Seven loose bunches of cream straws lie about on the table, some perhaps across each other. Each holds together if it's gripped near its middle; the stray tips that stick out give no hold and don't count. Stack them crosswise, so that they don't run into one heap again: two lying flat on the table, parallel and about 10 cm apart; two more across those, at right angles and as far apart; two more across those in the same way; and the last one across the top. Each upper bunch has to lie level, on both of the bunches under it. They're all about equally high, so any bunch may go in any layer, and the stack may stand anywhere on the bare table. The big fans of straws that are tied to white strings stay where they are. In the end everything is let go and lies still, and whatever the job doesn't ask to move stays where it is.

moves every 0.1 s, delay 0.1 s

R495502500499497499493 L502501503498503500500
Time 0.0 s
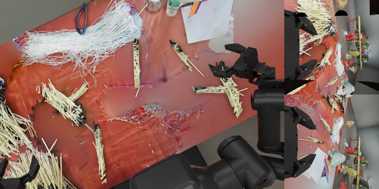C580 R577761339438560551565502576108e617740223 L375764234491560580599500511108e448746140

R490503500498493497493 L504503506497507500500
R483505500497488495487 L506505511494513500500
R478507501496484494490 L508507515492516499500
R472509501495480492486 L510507519491520501500
R469509502496478490490 L512509521490522501500
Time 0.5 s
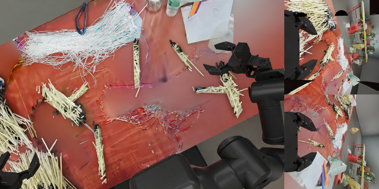C580 R569764339435567535549502587095e623735233 L378766239506567574600501491108e437740140

R466509502497476489487 L512510522489523502500
R467510501497476489491 L511510521489523503500
R468510501498477489487 L511510521489523504500
R468510502499477489490 L511509521490523505500
R467510502500477489493 L511509521490523506500
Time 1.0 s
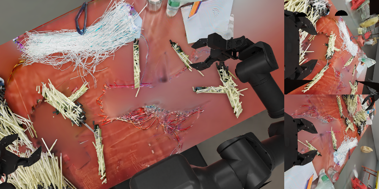C580 R553769339440580504510502599078e627723257 L384770250528580553588501452108e415728149

R468509502501477488500 L511510521490523506500
R468508503502476488500 L510509521491523507500
R467508504503476489500 L509508521493523508500
R466507504504477490500 L509507522494523508500
R464507503505477491500 L511507524494523508500e493495544
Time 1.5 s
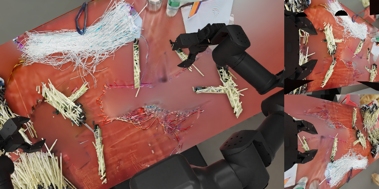C580 R537775339461591485468502595073e617715279 L389775260533591526560501420108e404720167

R464507503505477492500 L511507524495523509500e495493542
R464507503506477492500 L509507522495523510500
R464508503507477492500e462494523 L511508522496523510500
R465508503507477492500e463490522 L510508523497523510500
R468510504508477492500 L509510521498523511500e502491532
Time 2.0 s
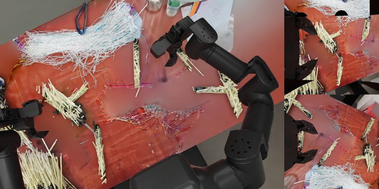C580 R520780340483597483433501574073e597717291 L394779271523597505522500402108e403719188

R468512503509477493500 L509511521499523511500e502489529
R469516502509477495500 L508513519500523511500
R470517502509477495500 L509514520500523511500
R472520502510477495500e470493508 L508516518501523511500
R473521501510477497500e473492506 L509516518503523510500
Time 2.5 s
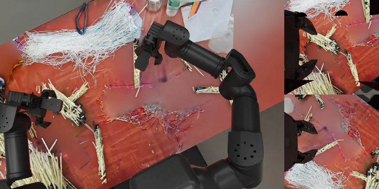C580 R505788341499600496408501540073e580715296 L398786281503600500480500402108e406716202

R479521502510478497500 L507517514503521509500
R480522502509480497500 L507517513503520509500
R483519501508483498500 L505515510503517507500
R487516500507486499500 L506512508503514505500e501497505
R492512500505490500500 L502508506502510504500
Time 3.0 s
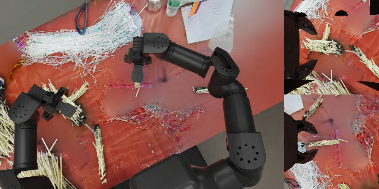C580 R494798342501599514400500505073e569714297 L401794288489599508447501415108e409717208

R494508499502493500500 L501506503501508503500
R497503500501497500500 L501503502501504502500
hold
hold
hold
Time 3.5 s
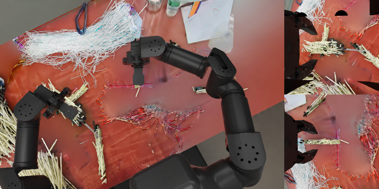C580 R492801342500599517400500497073e567714297 L402796290486598511440500420108e409716208

hold
R500511501 L500511498
R500521502 L500521498
R501527500 L500527498
R501527499 L501527499
R501521498499499499460 L501520498499499499460
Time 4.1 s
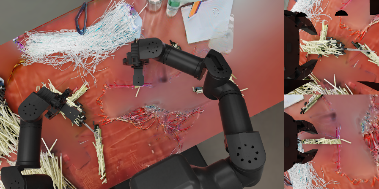C580 R492808344499598518400500497073e564715296 L402804290485598512439500420108e410718209

R502515498500500499460 L501514498499499499460
R501508499500500500460 L500507500500500500460
R501504498499500500460 L501503499500501500460
R501501499500500500465 L501501500500500500460
R500500499500500500477 L501500500500500500460
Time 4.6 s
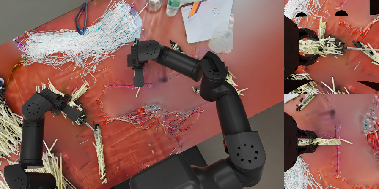C580 R492814343500598517400500497023e562717295 L402808289486598511440500420055e412719211

R500500499500500500478 L500499500500500500460
R501500500500500500477 L500499500500500500460
R500494500 L500494500500500500460
R500489500 L500488500500500500460
R499477500 L499476501
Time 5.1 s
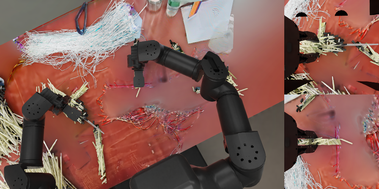C580 R492813343500599517400501497024e563716295 L402808289486598510440500420048e411719210

R499467502 L498467502
R497466503 L498466504
R497470503 L498471503
R498483501 L499483502
R498493502 L498493503
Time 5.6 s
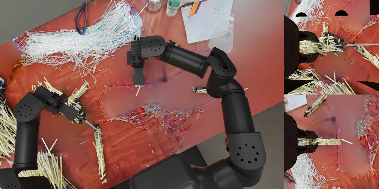C580 R492800342500599517400501497024e568713297 L402795289486599510440500420048e408716208

R499498501 L499498502
L499498501
L499498501
L499498501
L499498501
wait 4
R502500492500497500490
R504500483500494500490
R508501469499490499490
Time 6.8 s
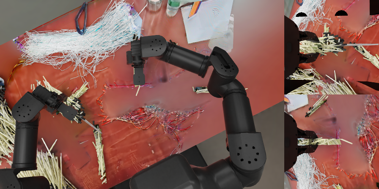C580 R492798341499598518400500494024e570713298 L402794289486598511440500420048e408715208

R511501459499487499490
R512501451500483500490
R514502446500481500490
R514511450499483499490
R512518457499485499490
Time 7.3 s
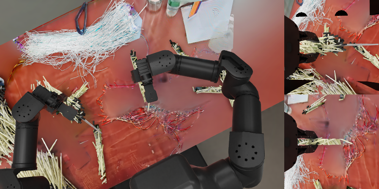C580 R497798320494598517405500469024e582715296 L402794289486598511440500420048e408715208

R509526470499488499490
R507530480500490499490e502514491
R505528490500495499490e499514492
R502525492
R501517497
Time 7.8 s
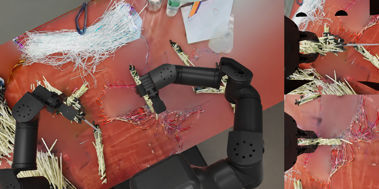C580 R500809309492598516411501454024e585719293 L402794289486598511440500420048e408715208

R502514497
R501508497
R501504497
R501502498
R501502498
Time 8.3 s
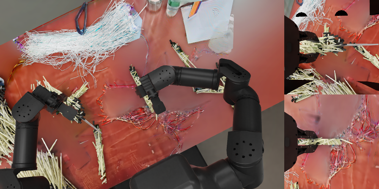C580 R500813309492598516411501454024e584721292 L402794289486598511440500420048e408715208

R501502498
R501502498
R500502498
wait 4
R500500500500500500530
R500500500500500500530
R500499500500500500526 L506500501500501500490
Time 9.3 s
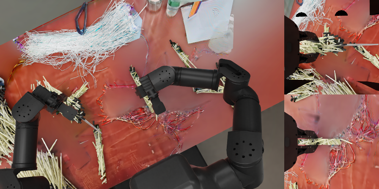C580 R500813309493599516411501454033e584721292 L402794289486598511440500420048e408715208

R500498500500500500511 L512500501
R500490500 L523501502500504500490
R500481500 L530502502499505500490
R504467502499501500500 L540502504499507499490
R509458503 L546503504500508499490
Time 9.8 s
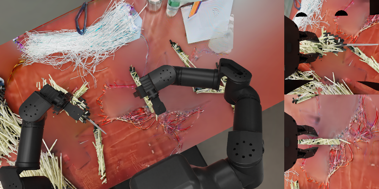C580 R501809308494599514411501454051e586719293 L410793290486598511436500423048e409717208

R526460505498502500510 L550503504500508500490
R543465504496503499510 L552503503500508500490
R557480506496503498516 L554503504500509499490
R560491505497503498512 L553503503499509499490
R564498502496504497517e543483485 L553503504499508500490
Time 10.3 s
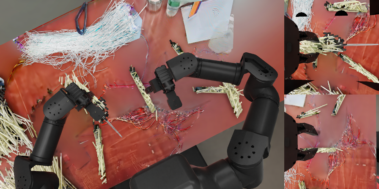C580 R519794309496600508409500457064e602710292 L434793293488598513427500432048e415722212

R563500501495503497512e540483483 L552503504500508500490
R563500501495503498517 L553503503500508499490
R564499502495504498512 L552502503500508499490
R565499503496504497516 L549504503500508500490
R564499503496504497512 L546507502499508500490e518500518
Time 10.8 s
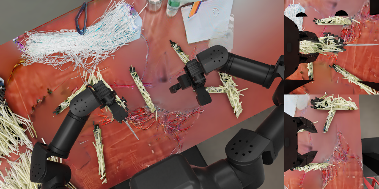C580 R551794309500600499407499462086e621699285 L460793296490598515418500442048e424726219

R564500503496503497508 L538516501499507500490e516499516
R566500503496503497500 L529521503500506501490
R565499503495504497500 L518527501499505501490
R565499503495504497500 L512529500499505500490
R561500503496504498500 L505528497499503500490
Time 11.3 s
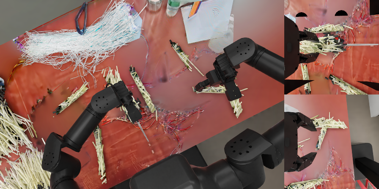C580 R582794309503600491406499466096e630688278 L475802297491598516412500452048e432727226

R557501502496504498500 L503525497
R548502501496503497500 L502521497
R538503501497502498500 L502517497
R525503501 L502513498
R518503501499502499500 L503510498
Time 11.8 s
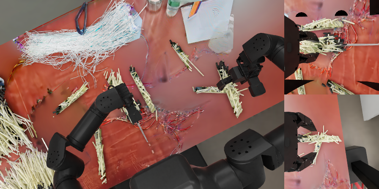C580 R606795310505599484404500470096e633684275 L475811297491598516412500453048e434728226

R509502500 L502506498
R504501499 L502503498e499497502
L503502499
hold
hold
